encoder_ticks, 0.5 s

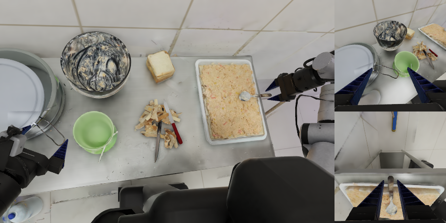R joints -63 -57 22 -33 -67 94 -24, 434 -459 49, 0 9 -100, -99 -10 -1, 39. L joints 66 49 70 -130 126 53 137, 238 411 236, 74 -32 -59, -39 -92 1, 103. Camera 152 213 860, 23 -21 -95, -5 -98 21
1337,1398,2300,1676,1286,3116,1779,39,2799,2611,2840,563,3487,2654,3602,103

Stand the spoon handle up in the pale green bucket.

1339,1401,2303,1671,1290,3114,1786,0,2799,2611,2840,563,3487,2654,3602,103
